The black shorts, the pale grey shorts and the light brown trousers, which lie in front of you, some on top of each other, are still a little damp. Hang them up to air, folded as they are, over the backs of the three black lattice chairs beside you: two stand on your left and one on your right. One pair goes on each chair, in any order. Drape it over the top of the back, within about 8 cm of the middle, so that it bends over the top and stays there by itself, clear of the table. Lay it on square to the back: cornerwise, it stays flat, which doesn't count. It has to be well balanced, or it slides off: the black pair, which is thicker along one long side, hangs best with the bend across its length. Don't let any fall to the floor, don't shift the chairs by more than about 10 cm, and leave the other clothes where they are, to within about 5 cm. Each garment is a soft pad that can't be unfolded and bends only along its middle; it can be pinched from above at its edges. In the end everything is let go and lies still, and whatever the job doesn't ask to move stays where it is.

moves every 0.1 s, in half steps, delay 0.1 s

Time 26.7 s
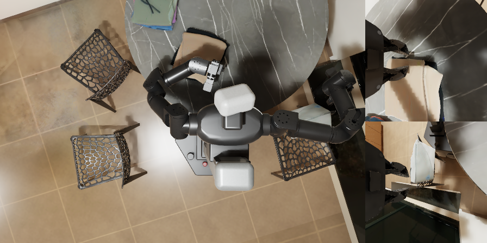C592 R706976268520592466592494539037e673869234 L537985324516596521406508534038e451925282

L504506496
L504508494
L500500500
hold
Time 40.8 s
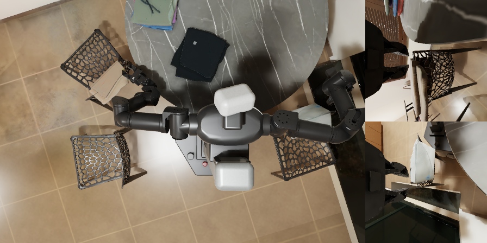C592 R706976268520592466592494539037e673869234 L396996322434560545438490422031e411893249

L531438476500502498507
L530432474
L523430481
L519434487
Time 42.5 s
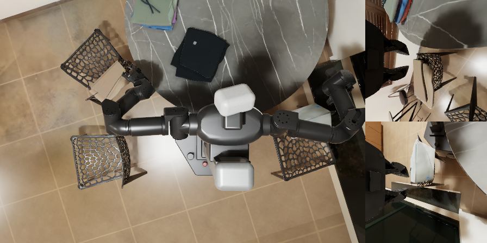C592 R706976268520592466592494539037e673869234 L399984320458585531430491429037e408870243

L451514543474506464500
L455520543474504464500
L457524543474502466500
L466530538480502471500
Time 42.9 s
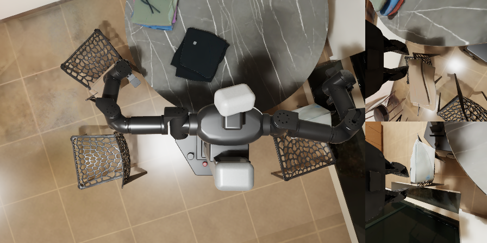C592 R706976268520592466592494539037e673869234 L391989325483598512425495435037e410878251

L476536534486500475500
L487536523491498483500
L495534520495498490500
L501526512
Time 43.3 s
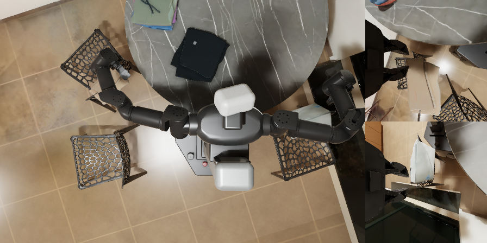C592 R706976268520592466592494539037e673869234 L387996329495600504424499436037e415891266

L502518506
L502508500
L502504500
hold
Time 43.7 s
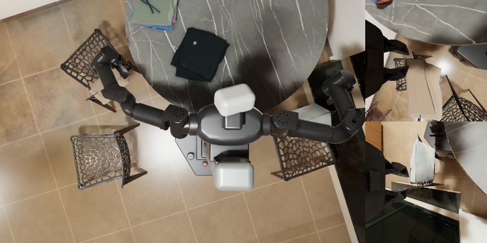C592 R706976268520592466592494539037e673869234 L387998330495600504424499435037e418893270

hold
L504502500
L504502498
L504502500
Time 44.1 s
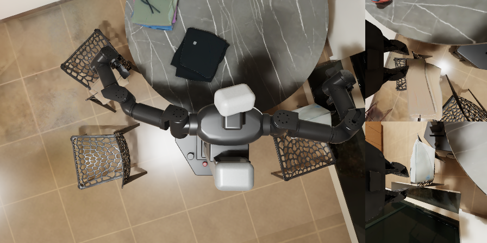C592 R706976268520592466592494539037e673869234 L387998330496600504424499435037e418893270

hold
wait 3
L502504498
L504506496
L504506496500498498500
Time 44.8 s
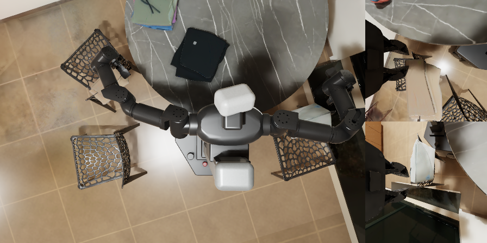C592 R706976268520592466592494539037e673869234 L388999330496600504424499436037e418893270

L502506496
L504506498
L506508498
L504504496
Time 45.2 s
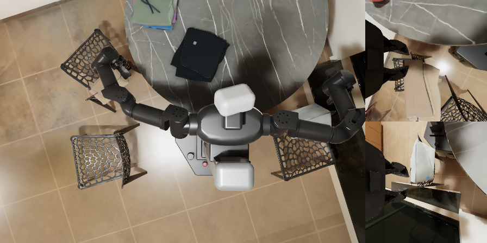C592 R706976268520592466592494539037e673869234 L388999329496600504424499435037e417894270

L502504496
L502504496
L504504498
L504506498
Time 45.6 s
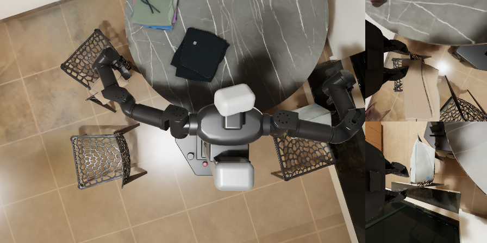C592 R706976268520592466592494539037e673869234 L389999328496600504424500435037e417894269

L502506496
L504506496
L500500500
hold
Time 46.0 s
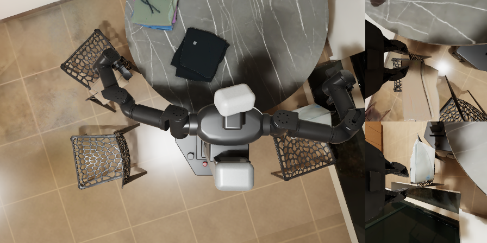C592 R706976268520592466592494539037e673869234 L389999328496600504424500435038e417894268

hold
hold
hold
hold
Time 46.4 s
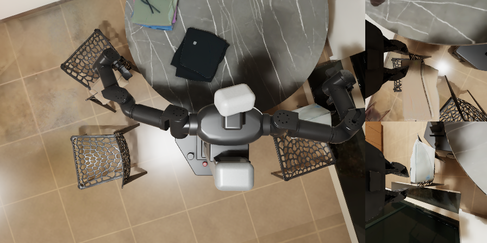C592 R706976268520592466592494539037e673869234 L389999328496600504424500435038e417894268

L500500500500500500462
L500504500500500500462
L502504500500500500472
L504504502500500500491
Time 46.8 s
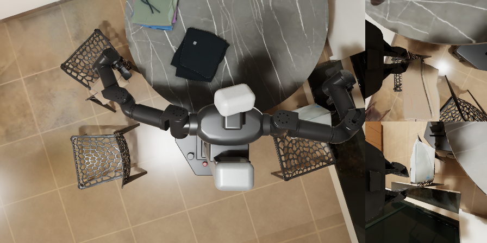C592 R706976268520592466592494539037e673869234 L389999328496600504424499435010e417894268

L504502502500500500491
L504502502502500500491
L504502502
hold
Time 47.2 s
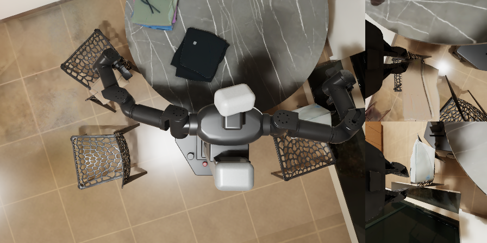C592 R706976268520592466592494539037e673869234 L389999328495600504424499435010e417894268

hold
hold
L500500500
hold
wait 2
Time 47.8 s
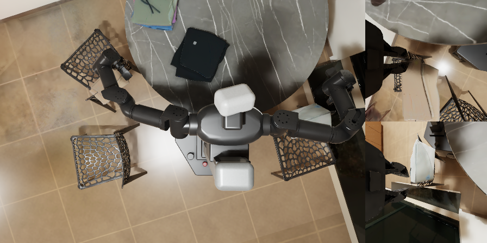C592 R706976268520592466592494539037e673869234 L389999328496600505424500435010e417894267

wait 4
L500498498502500502491
L500494496504500504491
L499488490511498509491
L499482486515498515491
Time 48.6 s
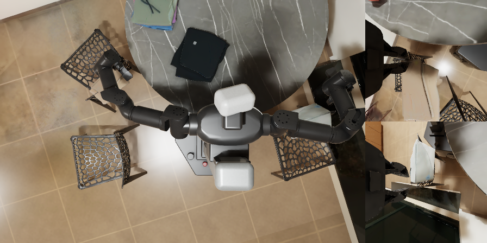C592 R706976268520592466592494539037e673869234 L389999329493599509425501434010e414890262

L501482478517498519491
L503484476519498521491
L508490471519498523491
L512494473519496523491
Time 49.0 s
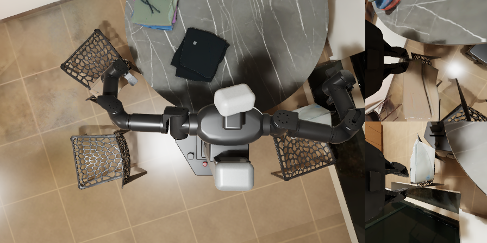C592 R706976268520592466592494539037e673869234 L390998328478594524427501432010e409881250

L514498473519496523491
L516502475521496523491
L516508475521494523491
L517514477519494521491
